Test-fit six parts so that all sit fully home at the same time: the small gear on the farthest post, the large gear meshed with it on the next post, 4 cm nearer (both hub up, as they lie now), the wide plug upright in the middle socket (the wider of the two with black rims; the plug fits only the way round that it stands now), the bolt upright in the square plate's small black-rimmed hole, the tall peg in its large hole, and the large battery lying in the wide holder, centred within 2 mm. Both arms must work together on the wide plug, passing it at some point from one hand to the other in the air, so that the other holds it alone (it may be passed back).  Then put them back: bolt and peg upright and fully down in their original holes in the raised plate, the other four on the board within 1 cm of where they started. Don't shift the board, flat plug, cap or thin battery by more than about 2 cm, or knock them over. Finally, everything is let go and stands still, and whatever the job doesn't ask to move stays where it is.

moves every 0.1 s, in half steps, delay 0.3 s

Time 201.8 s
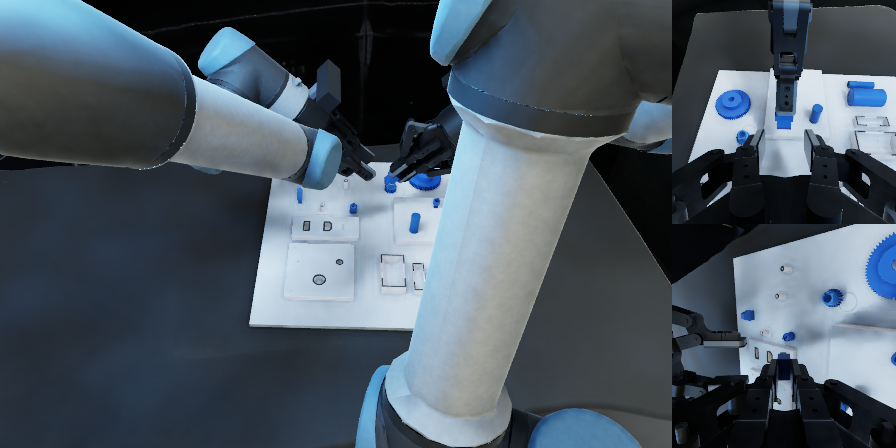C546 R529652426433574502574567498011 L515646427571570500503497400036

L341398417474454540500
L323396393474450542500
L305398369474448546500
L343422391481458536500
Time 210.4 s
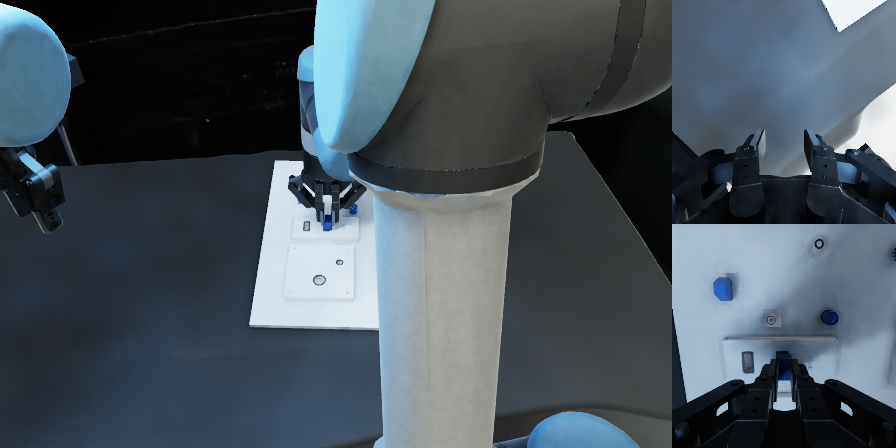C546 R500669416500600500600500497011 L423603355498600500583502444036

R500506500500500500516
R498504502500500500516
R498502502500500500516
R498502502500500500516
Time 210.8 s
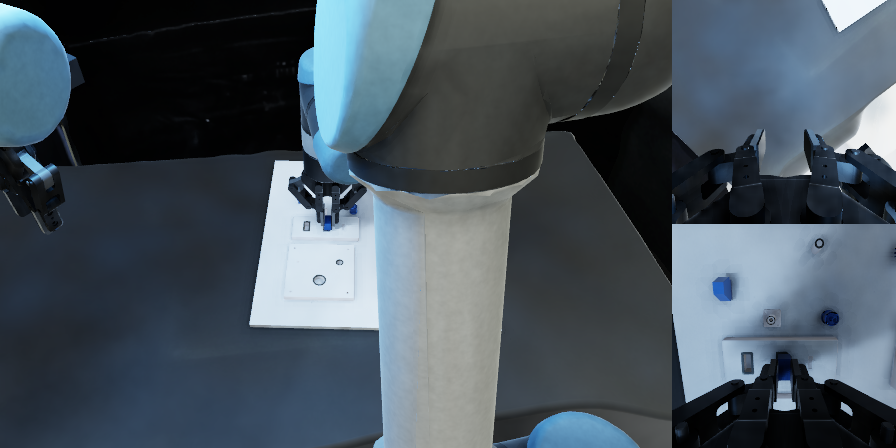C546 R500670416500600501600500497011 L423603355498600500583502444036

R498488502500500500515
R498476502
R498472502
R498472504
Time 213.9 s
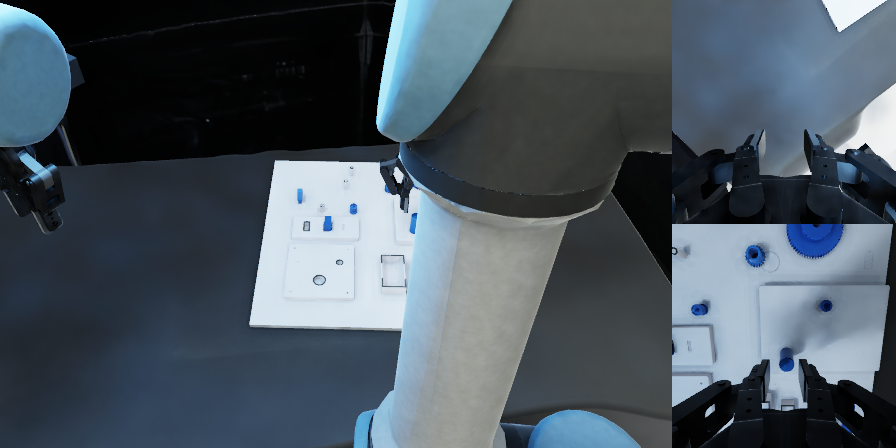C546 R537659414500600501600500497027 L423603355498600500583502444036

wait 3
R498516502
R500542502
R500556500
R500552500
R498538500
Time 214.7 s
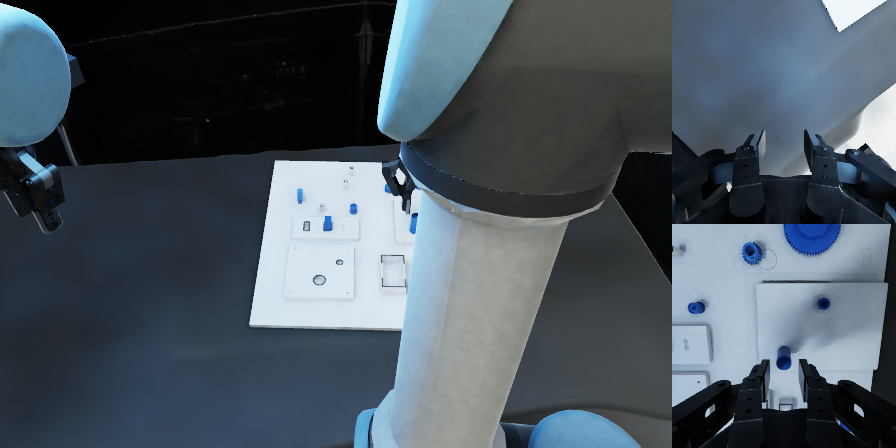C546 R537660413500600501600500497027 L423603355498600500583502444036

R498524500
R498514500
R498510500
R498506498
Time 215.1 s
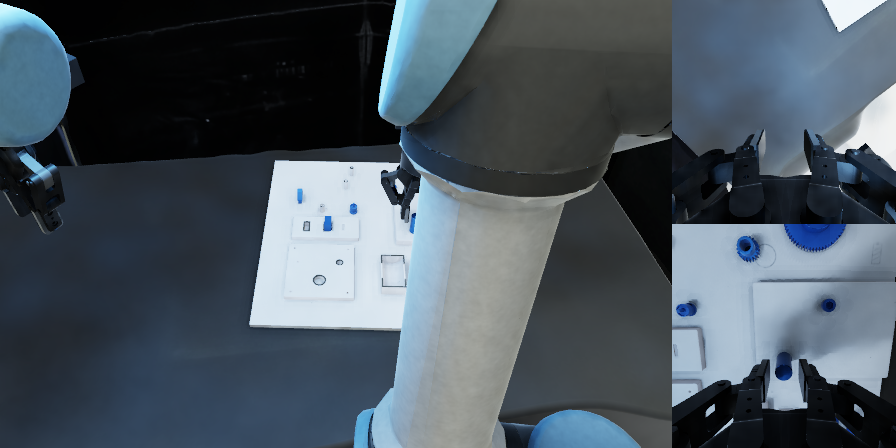C546 R537665413500600501600500497027 L423603355498600500583502444036

R498506498
hold
hold
hold
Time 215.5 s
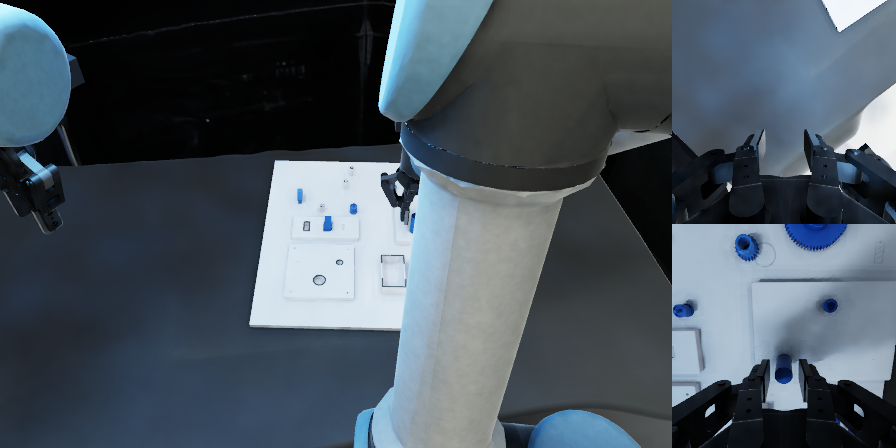C546 R537666413500600501600500497027 L423603355498600500583502444036

hold
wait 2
R502498500498500500473
R502498500498500500473
R502498502498500500473
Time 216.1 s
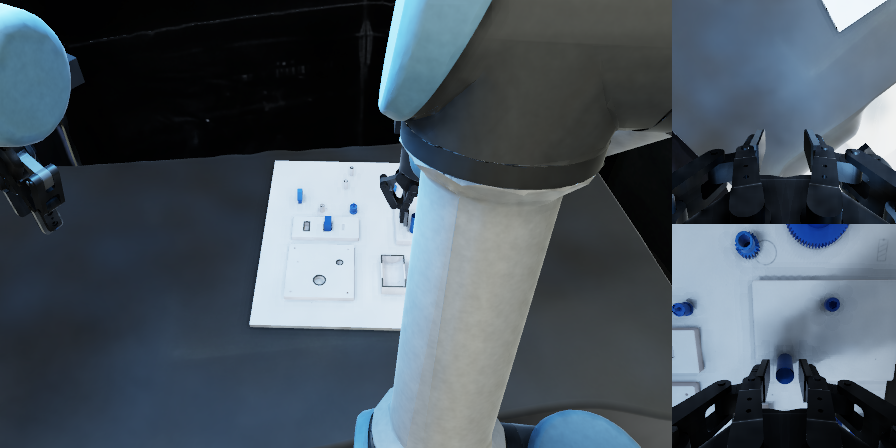C546 R537667413500600500600500497027 L423603355498600500583502444036

hold
R502498502500500500481
R502500502500500500485
R500500502500500500485
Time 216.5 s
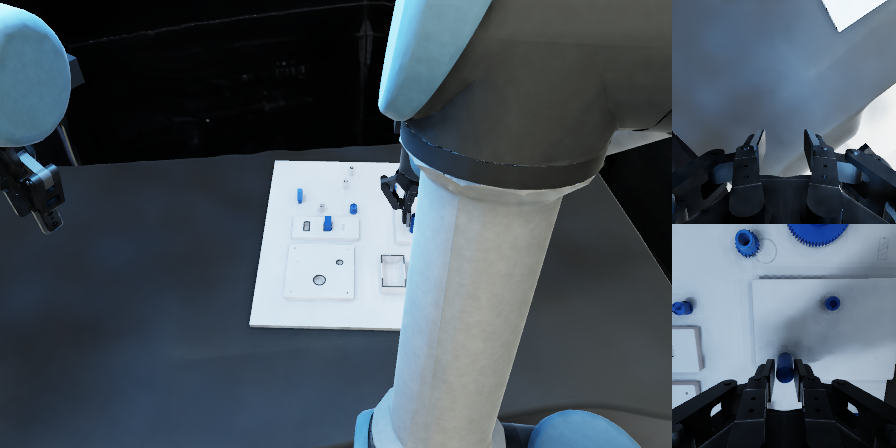C546 R537667413500600500600500497015 L423603355498600500583502444036

R500500502500500500485
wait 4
R500498502
R500496502
R500484502
R500472502
R500470502
R500466500
R500466498
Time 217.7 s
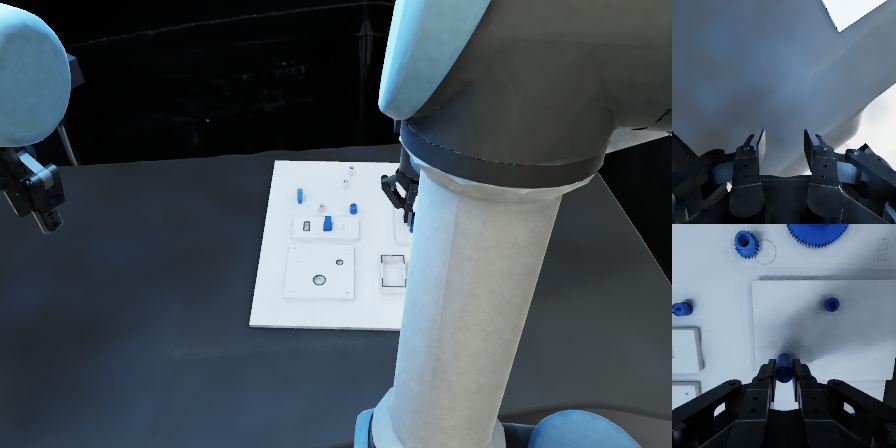C546 R537666413500600499600500497015 L423603355498600500583502444036

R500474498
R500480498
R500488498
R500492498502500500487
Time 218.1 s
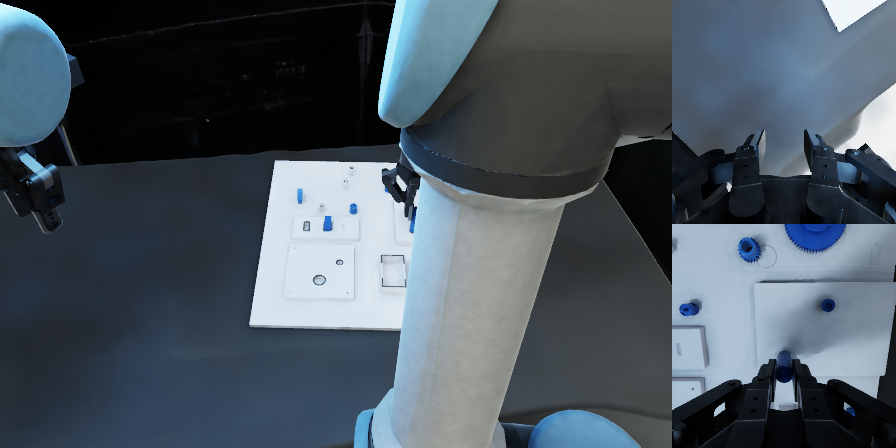C546 R537662414500600499600500497015 L423603355498600500583502444036

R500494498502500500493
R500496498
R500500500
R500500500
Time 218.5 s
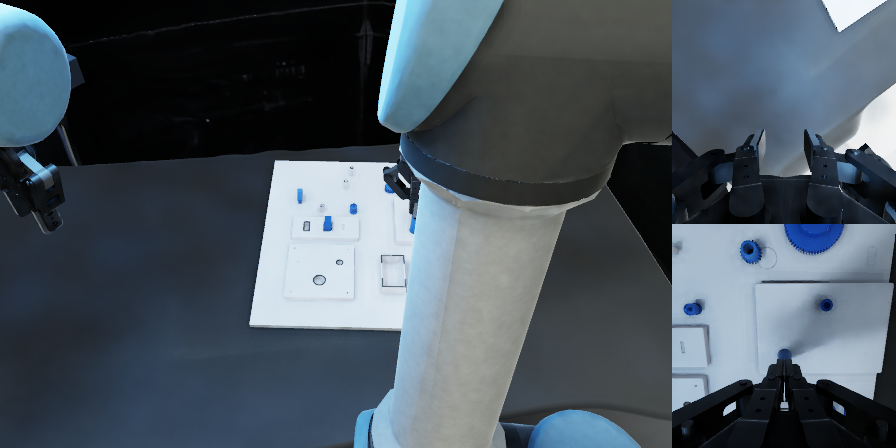C546 R537661414500600500600500497001 L423603355498600500583502444036

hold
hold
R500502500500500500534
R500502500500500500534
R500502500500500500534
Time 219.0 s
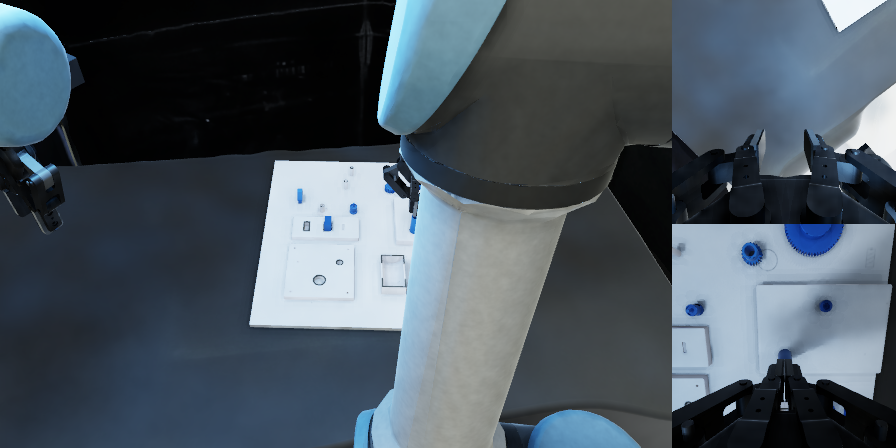C546 R537661414500600500600500497001 L423603355498600500583502444036

R500502500498500500534
R500502498498500500526
R500502498498500500512
hold
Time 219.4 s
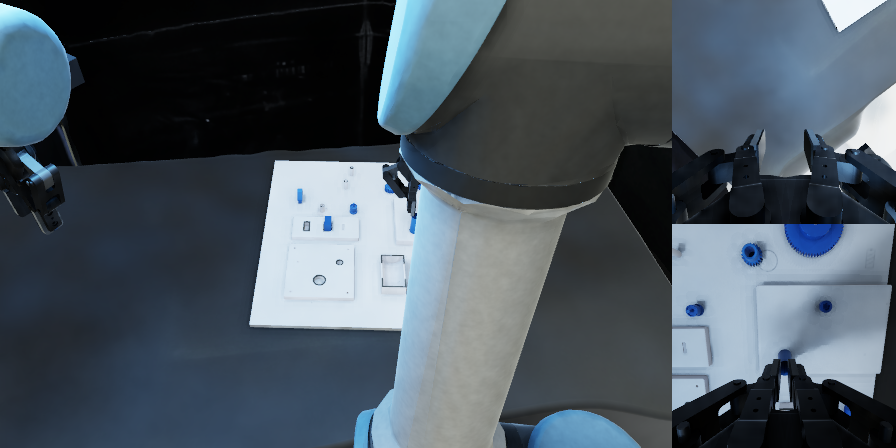C546 R537661414500600500600500497016 L423603355498600500583502444036

hold
hold
hold
hold
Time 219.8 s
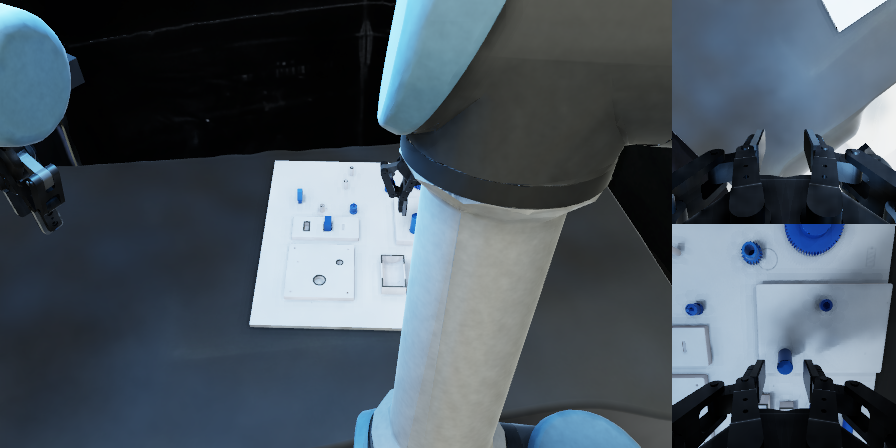C546 R537661414500600500600500497035 L423603355498600500583502444036

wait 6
R500510500
R500532498
R500542496
R501540494
R501530494
R500518496
R500510496
R500506496
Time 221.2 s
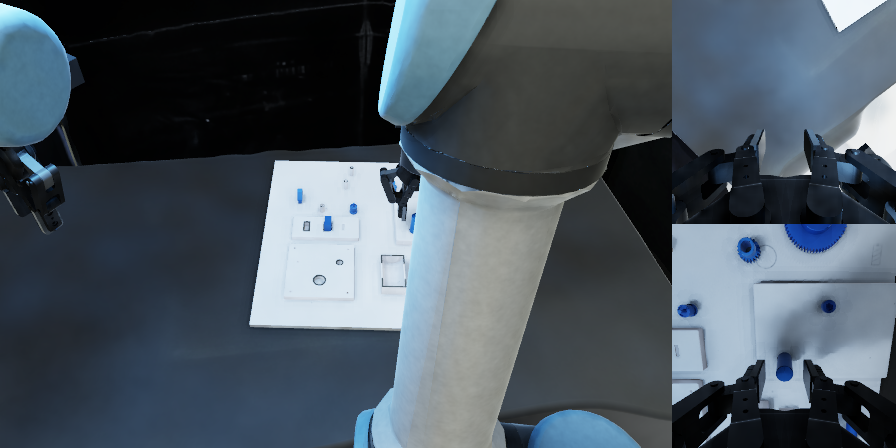C546 R537665414500600500600500497035 L423603355498600500583502444036

R500504498
hold
hold
hold
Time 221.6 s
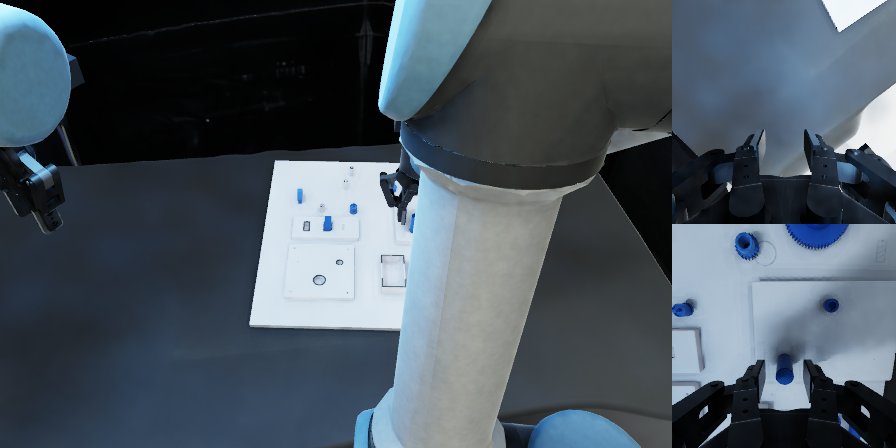C546 R537666413500600500600500497035 L423603355498600500583502444036

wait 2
R500498500500500500465
R500498500500500500465
R500498500500500500465
hold
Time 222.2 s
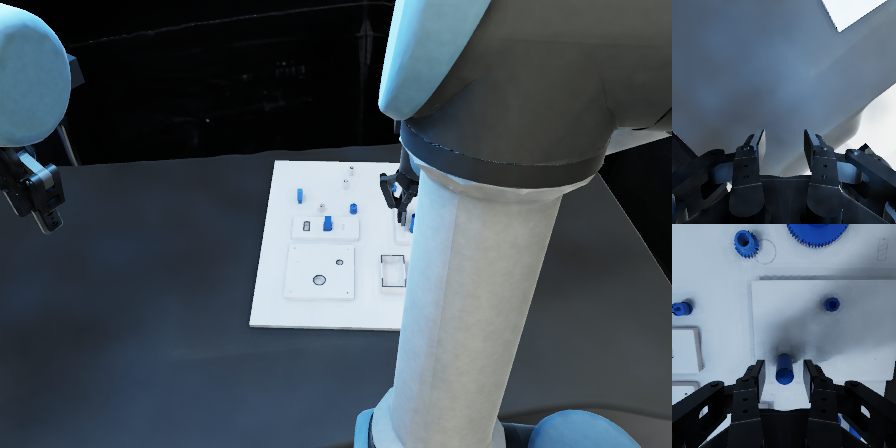C546 R537667413500600500600500497035 L423603355498600500583502444036

R500498500500500500473
R500498500500500500485
R500498500502500500485
R500498502502500500485
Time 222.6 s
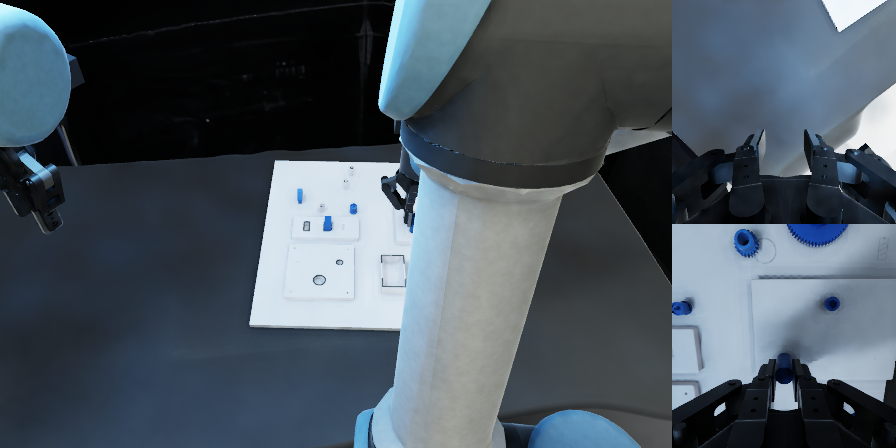C546 R537667413500600499600500497015 L423603355498600500583502444036

hold
hold
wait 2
R500498500
R500496500
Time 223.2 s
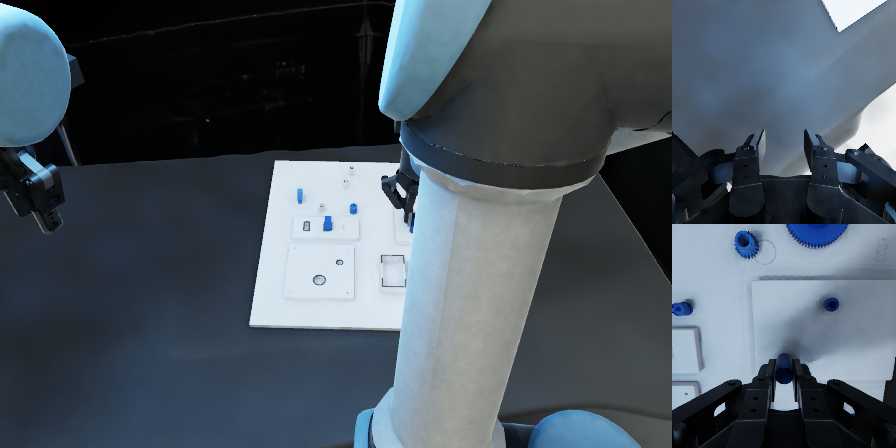C546 R537666413500600500600500497015 L423603355498600500583502444036

R500492502
R500490502
R500488502
R500488502
R500490502
R500492502
R500496502
hold
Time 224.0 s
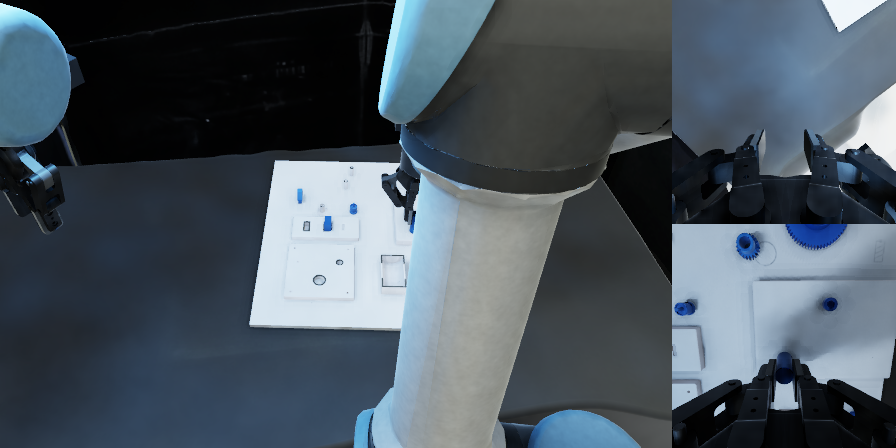C546 R537665413500600500600500497015 L423603355498600500583502444036

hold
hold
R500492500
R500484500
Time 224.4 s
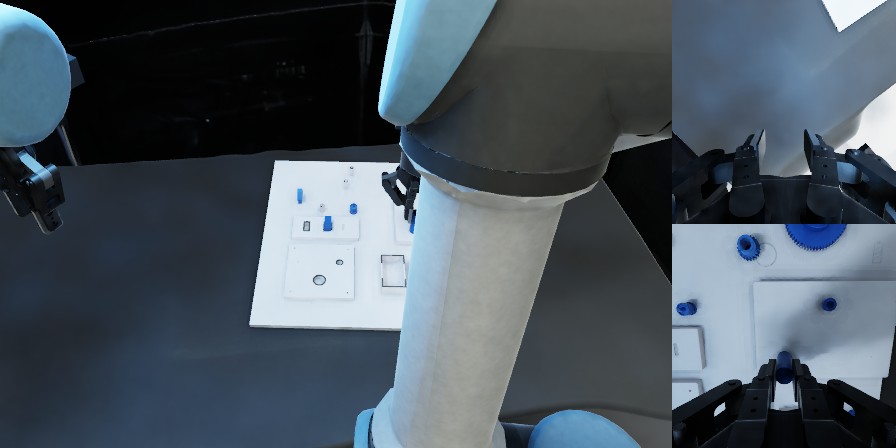C546 R537665413500600500600500497015 L423603355498600500583502444036

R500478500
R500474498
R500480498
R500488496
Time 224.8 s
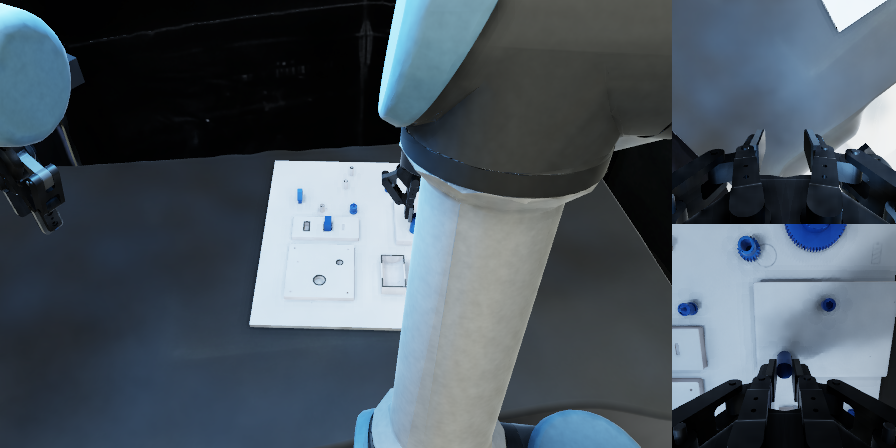C546 R537663413500600500600500497014 L423603355498600500583502444036

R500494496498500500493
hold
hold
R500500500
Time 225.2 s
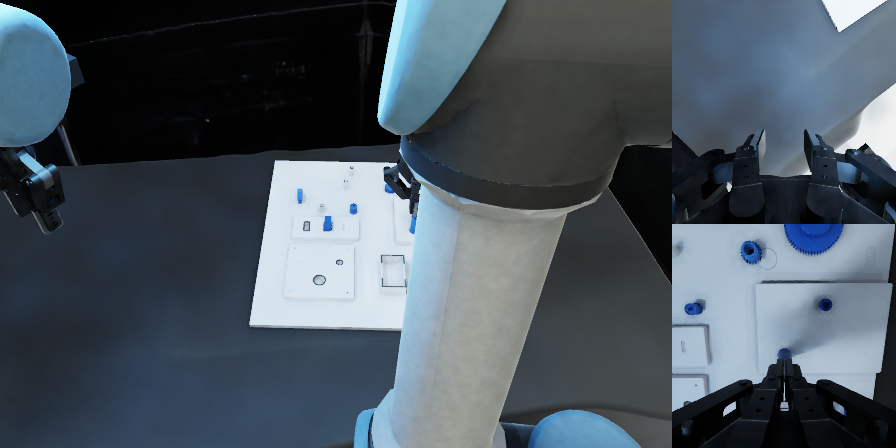C546 R537661413500600500600500497002 L423603355498600500583502444036

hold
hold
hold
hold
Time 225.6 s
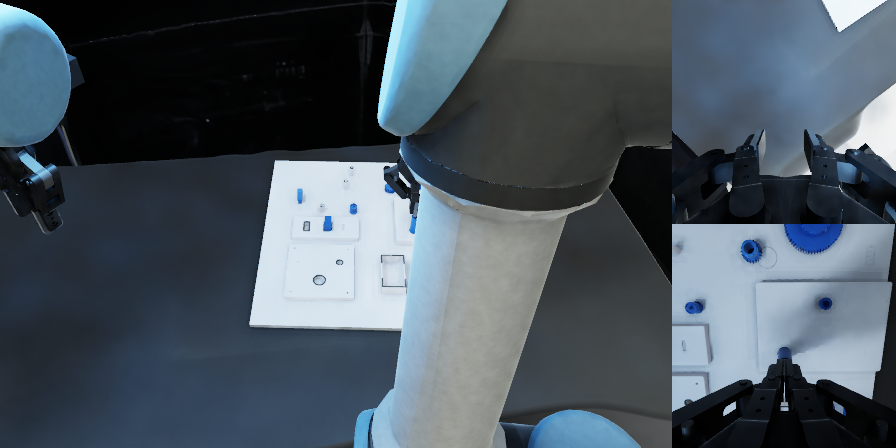C546 R537661413500600500600500497001 L423603355498600500583502444036

R500502500500500500534
R500502500500500500534
R500502500500500500534
R500502500500500500534
R500502500500500500526
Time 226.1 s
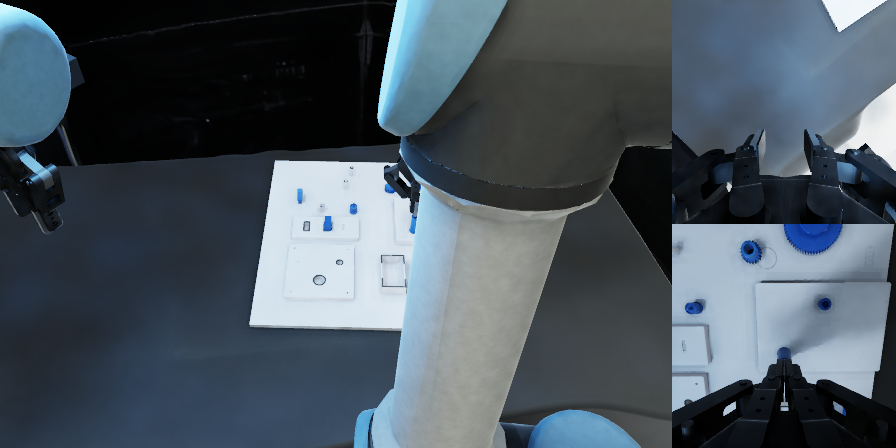C546 R537661413500600500600500497002 L423603355498600500583502444036

R500502498500500500511
hold
hold
hold
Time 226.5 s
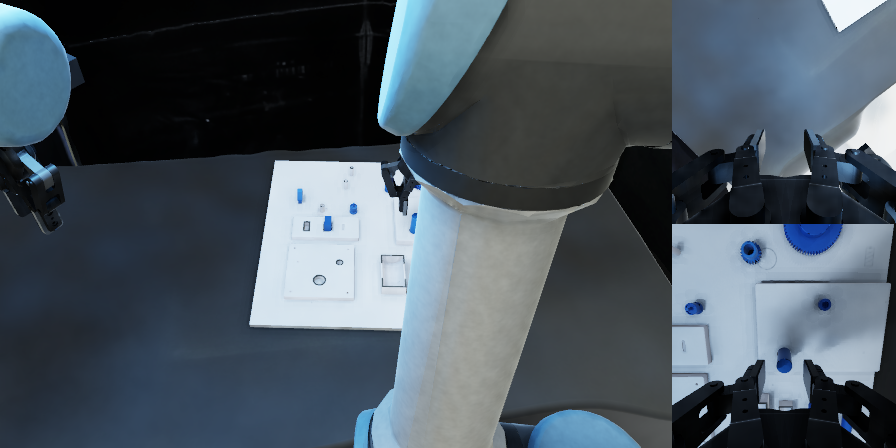C546 R537661413500600500600500497035 L423603355498600500583502444036

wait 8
R500516502
R500550502
R500568500
R500562500
R500546498
R500528498
R500514498
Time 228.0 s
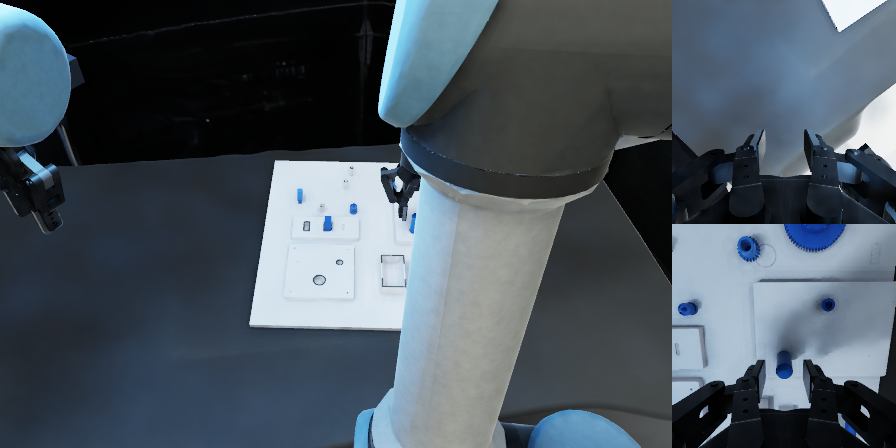C546 R537666413500600500600500497035 L423603355498600500583502444036

R500508500
R500504500
hold
hold
